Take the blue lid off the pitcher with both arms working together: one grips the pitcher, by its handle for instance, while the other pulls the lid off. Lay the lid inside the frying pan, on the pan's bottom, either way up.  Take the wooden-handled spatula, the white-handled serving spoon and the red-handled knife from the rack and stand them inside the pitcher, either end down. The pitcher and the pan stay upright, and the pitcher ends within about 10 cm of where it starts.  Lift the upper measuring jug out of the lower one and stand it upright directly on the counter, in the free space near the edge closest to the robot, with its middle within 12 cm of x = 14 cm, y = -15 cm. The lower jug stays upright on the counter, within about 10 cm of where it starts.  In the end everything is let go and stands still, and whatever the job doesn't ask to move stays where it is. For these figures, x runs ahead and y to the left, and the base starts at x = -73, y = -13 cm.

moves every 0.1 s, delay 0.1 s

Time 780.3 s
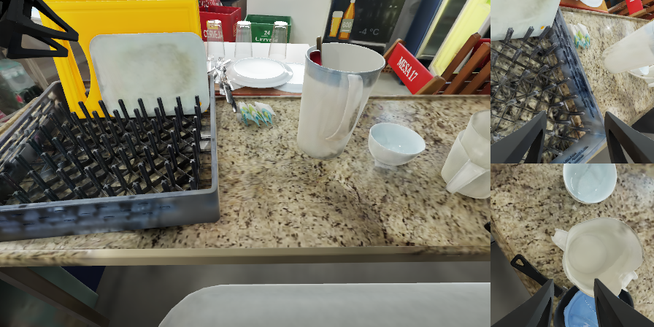C546 R624549329475591533545481587035e607496227 L427537355564561547576442471050e425496255

R509507495
R507505497
R506505497
R505505497501500500500
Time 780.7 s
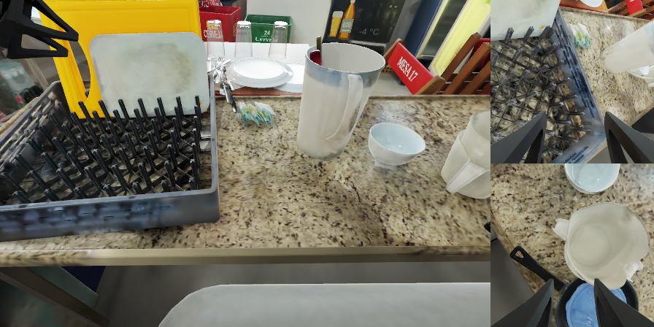C546 R628551327475591533546481587035e607496226 L427537355564561547576442471050e425496255

R506506497
R506505497
R506505497
R504504498
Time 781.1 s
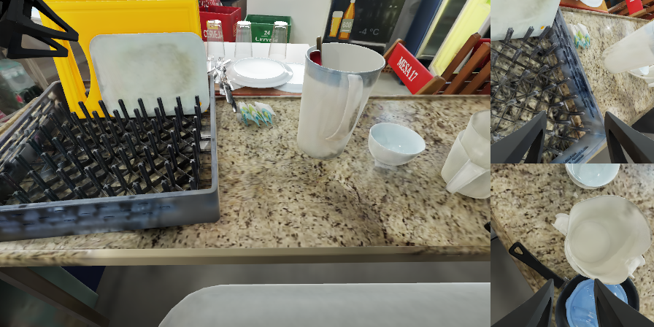C546 R630552326475591534546480587035e607496225 L427537355564561547576442471050e425496255

R502503499
hold
R500502500
R500502501
R500502501
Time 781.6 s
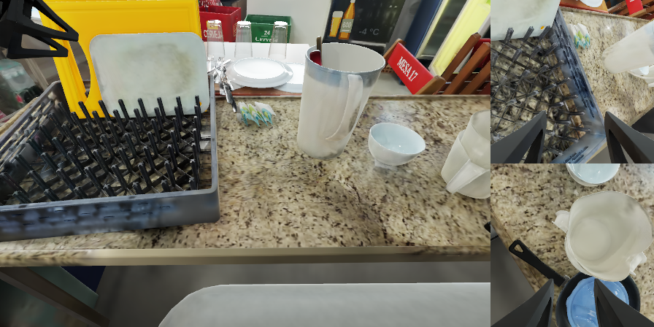C546 R631552325475591534546480587035e607496225 L427537355564561547576442471050e425496255

hold
hold
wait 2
R492512504500501500500
R484524507500502500500
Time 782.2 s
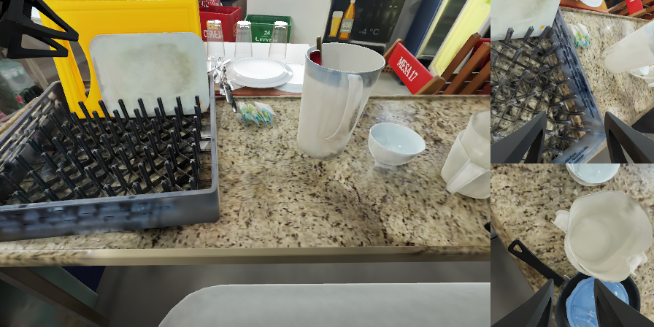C546 R632553325476591535546480586035e607496226 L427537355564561547576442471050e425496255

R483522505
R484520508500501500500
R486523510
R484529510
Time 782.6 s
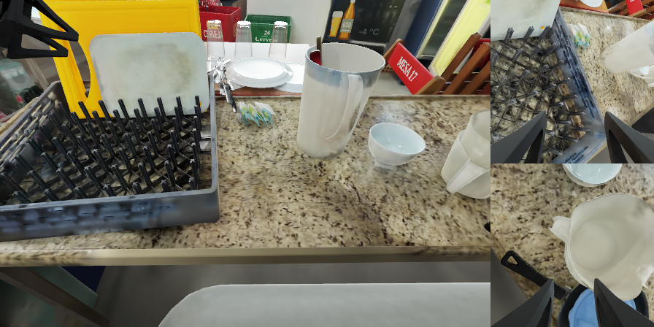C546 R627562328478591536549479584035e608497227 L427537355564561547576442471050e425496255

R487529510
R491523510
R491522509
R493516507
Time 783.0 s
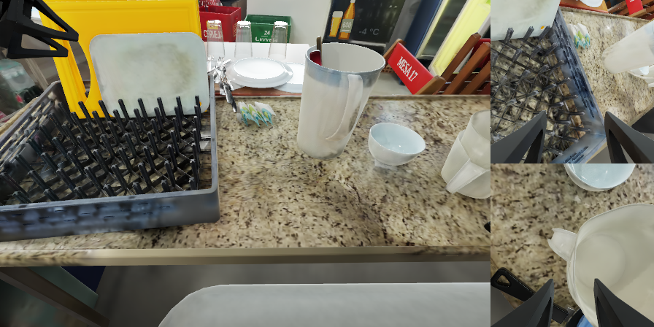C546 R623573332477591536549479585035e610499231 L427537355564561547576442471050e425496255

R495511504
R498503502
R498501501
R498500501499500500465
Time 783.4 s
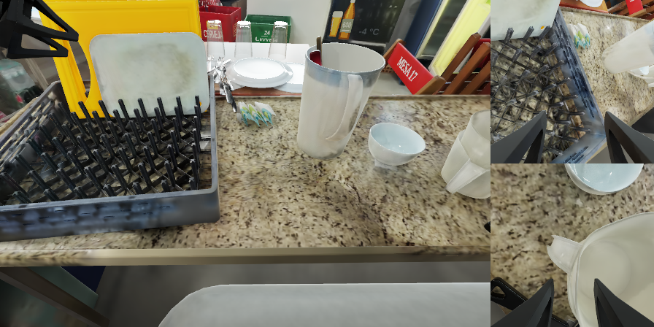C546 R621577333477591535549479585035e611500233 L427537355564561547576442471050e425496255

R498500501500500500465
R498500501500500500481
hold
hold
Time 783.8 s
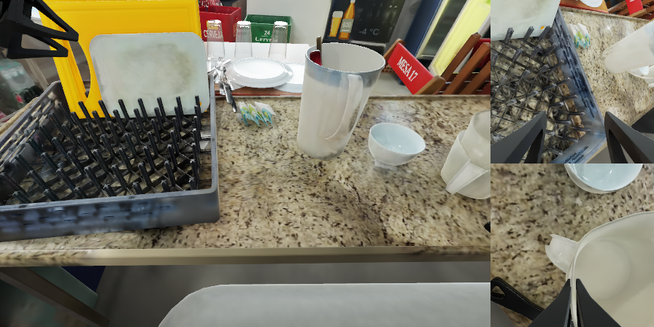C546 R622577333477591535549479585003e611500234 L427537355564561547576442471050e425496255

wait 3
R500498500
R500497500
R500490500
R500484500
R499477498
R499467501
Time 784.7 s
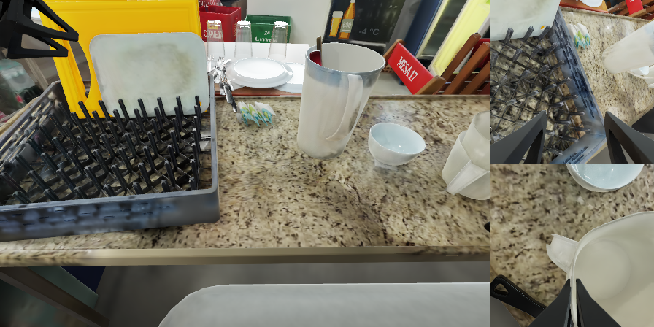C546 R622575332477591533549481585004e610500233 L427537355564561547576442471050e425496255

R501462501
R501464500
R500467499
R499468499
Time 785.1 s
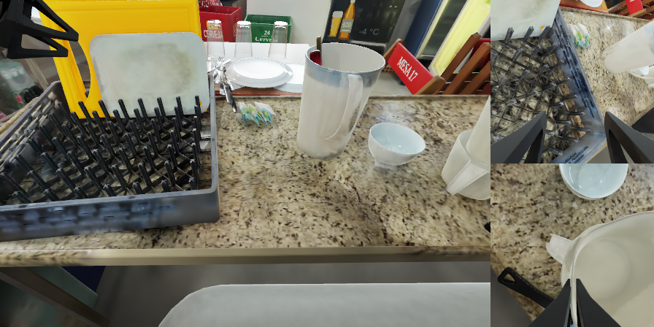C546 R622563333477591534549481585004e609498230 L427537355564561547576442471050e425496255

R500475499
R500482499
R500490499
R500493499
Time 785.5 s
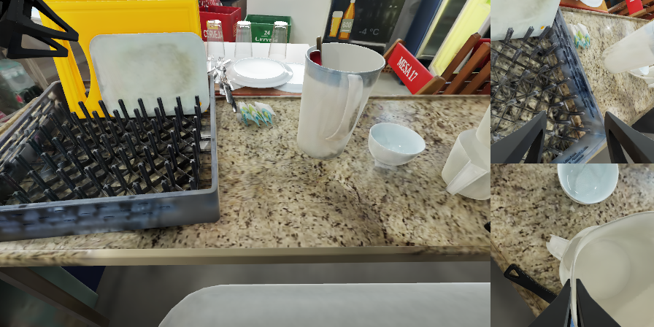C546 R621556333477591534549481585004e609497229 L427537355564561547576442471050e425496255

R501495499
R501495499
R500495499
R500495499
R501496500
R500497500
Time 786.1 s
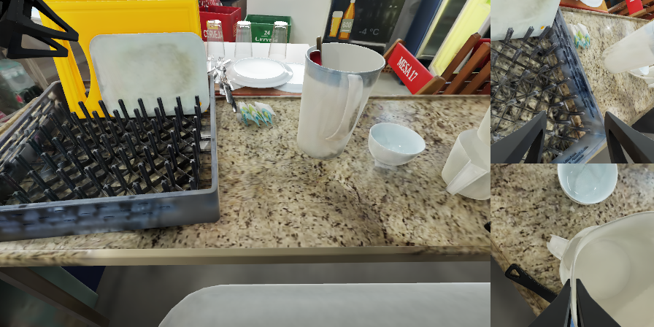C546 R621555333477591534549481585004e609497229 L427537355564561547576442471050e425496255

hold
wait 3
R489498490500495500497
R479497479500490500497
R474496473500488500497
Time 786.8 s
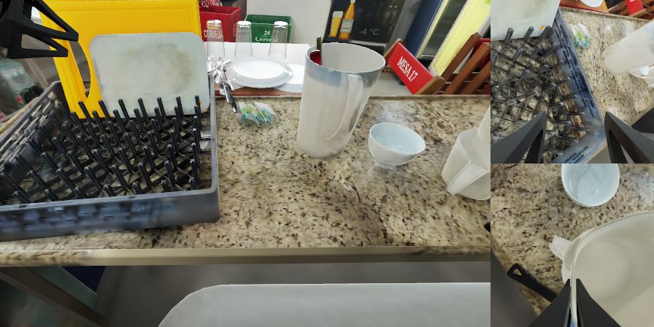C546 R619554330475591534545480587004e608497226 L427537355564561547576442471050e425496255

R484498481500493500497
R484498482501493499497
R479499477501490499497
R474498473500488499497
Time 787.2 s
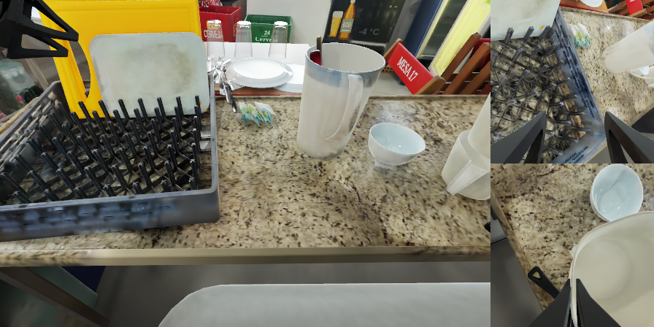C546 R610553322471591531534480592004e604496218 L427537355564561547576442471050e425496255

R485497482500493499497
R484498482500493499497
R478499478500490499497
R472498474501487500497
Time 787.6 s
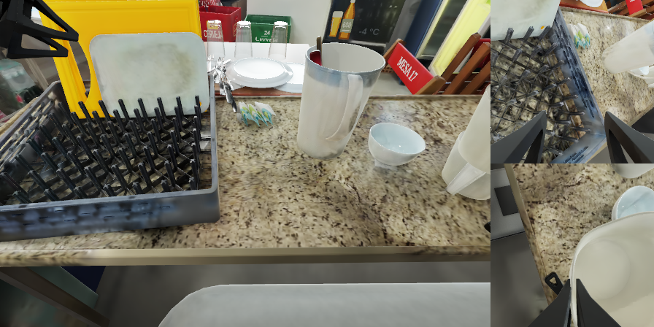C546 R602552313468591527521480596004e600496211 L427537355564561547576442471050e425496255

R485498484501492499497
R484503487500491499497
R474507485500486500497
R476507487499488500497
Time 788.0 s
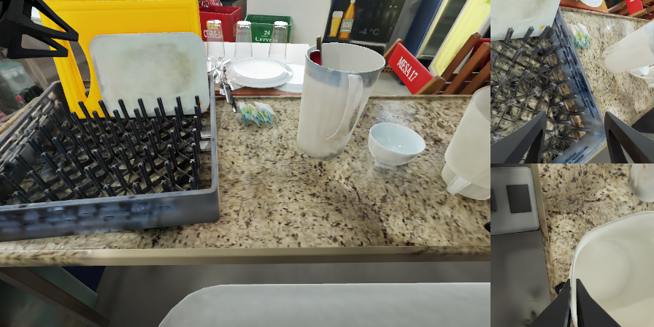C546 R593552306464591522506479597004e597497205 L427537355564561547576442471050e425496255

R479511494499487499497
R474516498500482500497
R466521499499479501497
R465521500499478501497
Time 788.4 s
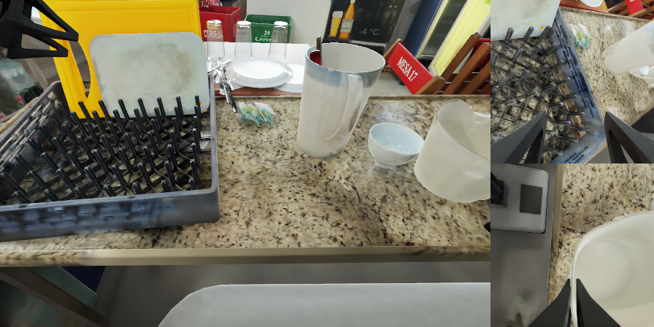C546 R583556303461591514485479597004e598498207 L427537355564561547576442471050e425496255

R466521500499479501497
R466522500499479501497
R466521499499478501497
R465522499498478501497
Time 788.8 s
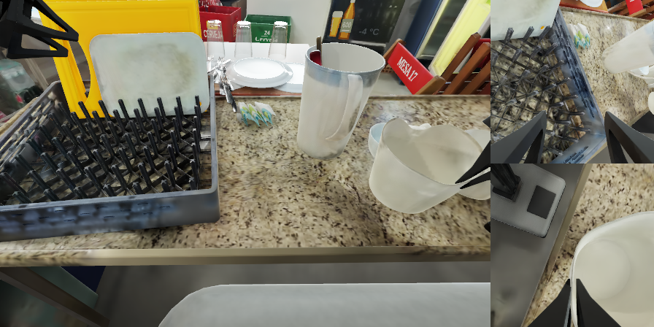C546 R571564303458591501458480588004e604499216 L427537355564561547576442471050e425496255

R465522500498480501497
R464521500499481501497
R477513500500488501497
R476511505499493502497
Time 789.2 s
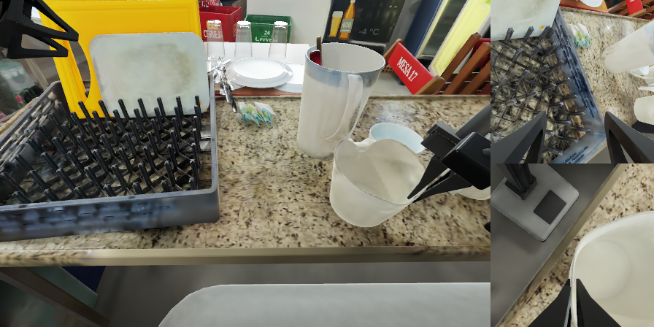C546 R559571303460591489437481575004e609500229 L427537355564561547576442471050e425496255

R473513512500496501497
R473512511500496501497
R473509512500499500497
R472509518500503500497
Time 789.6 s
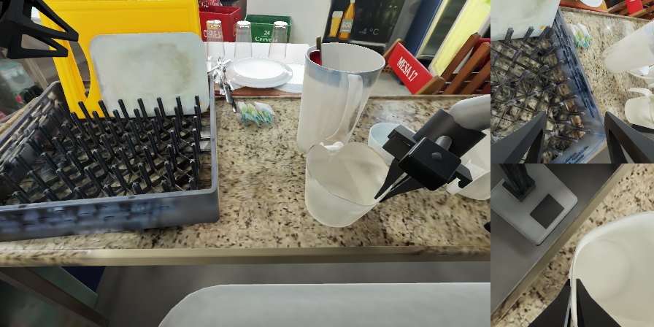C546 R550575307460591487434481572004e612503240 L427537355564561547576442471050e425496255

R468510519501502501497
R470511517501501501497e497504534
R474511514500501500497e494502530
R481507515501502499497
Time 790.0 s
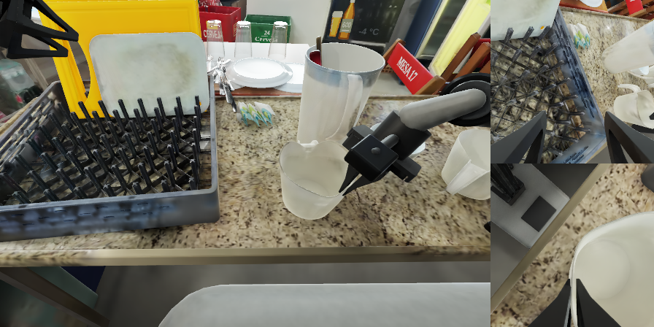C546 R539581313459591488437482575004e612506251 L427537355564561547576442471050e425496255

R486500512
R492507504
R495511504
R496511503
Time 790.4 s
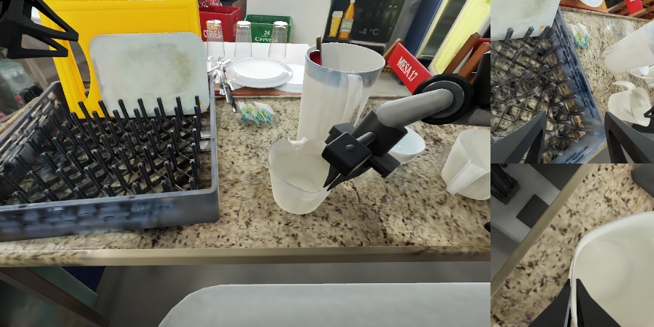C546 R535582317460591490438481576004e611507257 L427537355564561547576442471050e425496255

R498511501
R499511501
R499511501
R499510500
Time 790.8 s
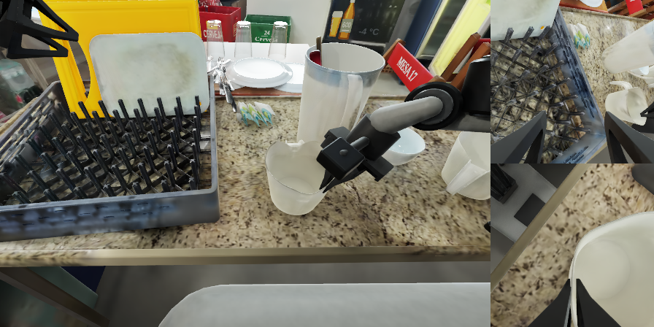C546 R534585317459591490438480576004e611508259 L427537355564561547576442471050e425496255

R499509500e497498504
R499509500e497498504
R498503501
R499502500
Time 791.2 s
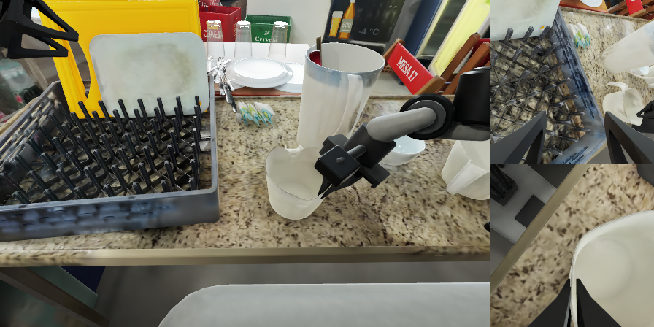C546 R534588317459591489438481576004e611508260 L427537355564561547576442471050e425496255

R500502500
R500502500
R500502500
R500502500
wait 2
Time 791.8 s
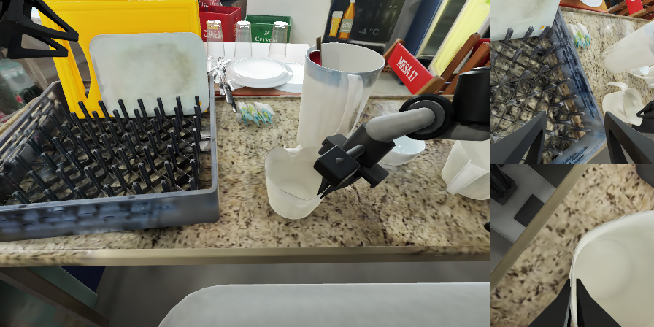C546 R534588317459591490438480576004e610508260 L427537355564561547576442471050e425496255

hold
hold
hold
R500500500500501500529
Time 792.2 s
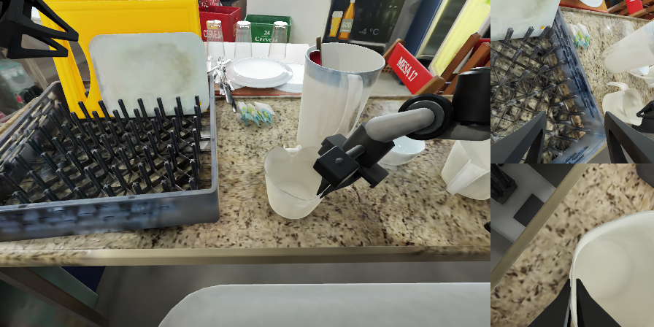C546 R534588317459591490438480576004e610508261 L427537355564561547576442471050e425496255

R500500500500501500529
R500499501500501500522
R499497502
R499498501
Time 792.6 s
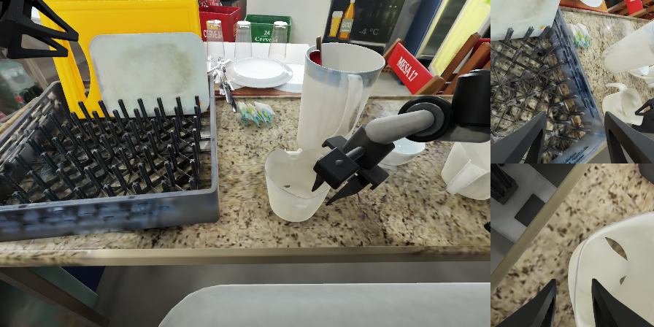C546 R534589317459591490438481576031e610508261 L427537355564561547576442471050e425496255

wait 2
R500496500
R501494500
R505485501
R508478501
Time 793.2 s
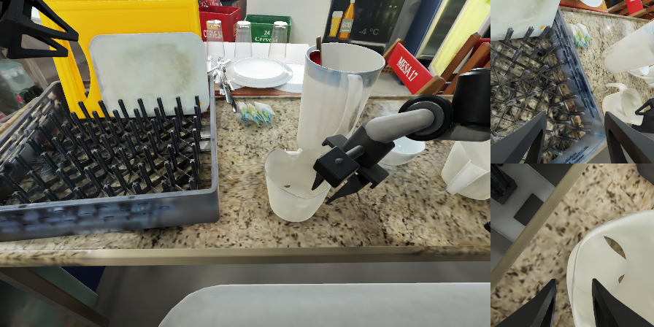C546 R534588317459591490439481577031e610508260 L427537355564561547576442471050e425496255

R510468503
R510464502
R509458503
R507455504
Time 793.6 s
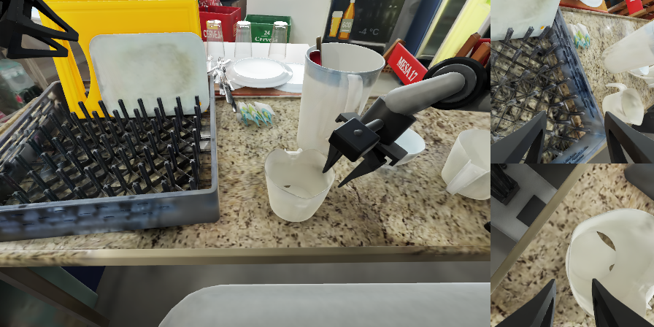C546 R537575318459591490438481577031e610504255 L427537355564561547576442471050e425496255

R506456505
R505458504
R504469502
R503478502
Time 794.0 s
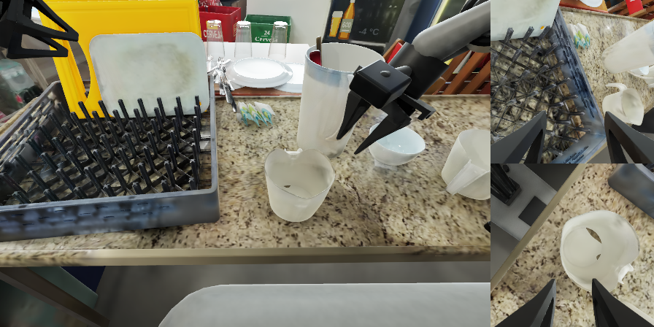C546 R539559320459591490439481577031e609500251 L427537355564561547576442471050e425496255

R502490500
R502497499
R501498499
R501498499
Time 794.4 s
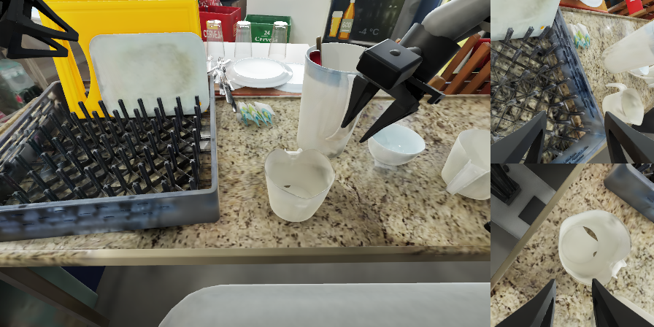C546 R539555321459591490439481577031e609500250 L427537355564561547576442471050e425496255

R501498499
R501498499
hold
hold
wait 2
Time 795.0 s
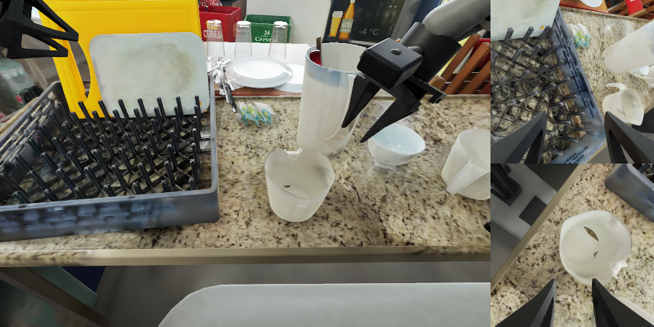C546 R539555321459591490439481577031e609499250 L427537355564561547576442471050e425496255

hold
hold
hold
hold
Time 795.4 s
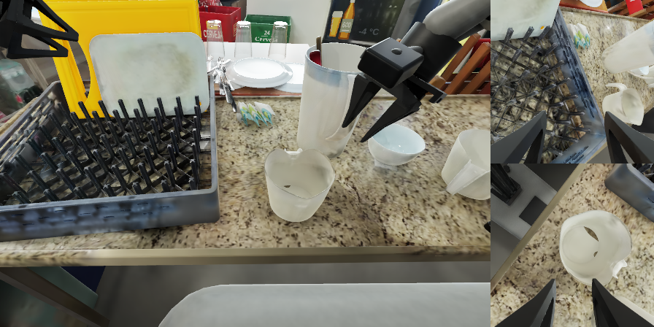C546 R539555321459591490439481577031e609499250 L427537355564561547576442471050e425496255

hold
hold
hold
hold
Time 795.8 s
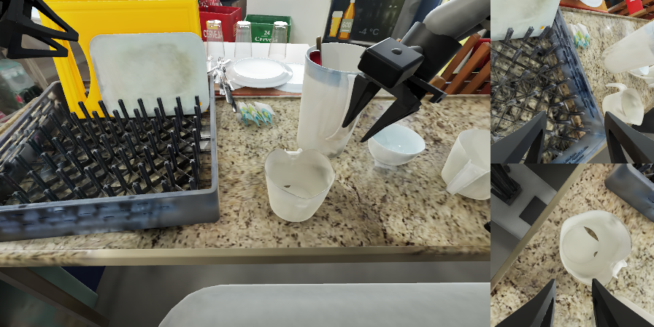C546 R539555321459591490439481577031e609499250 L427537355564561547576442471050e425496255

hold
hold
hold
hold
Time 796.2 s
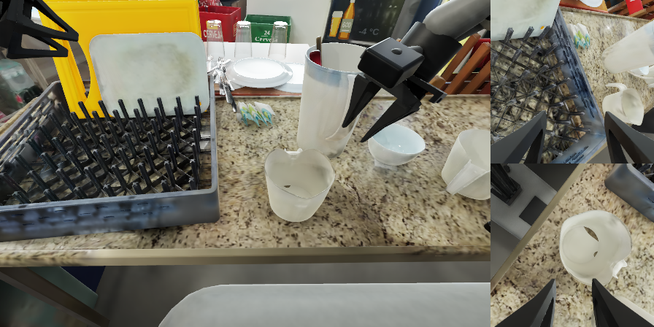C546 R539555321459591490439481577031e609499250 L427537355564561547576442471050e425496255

done
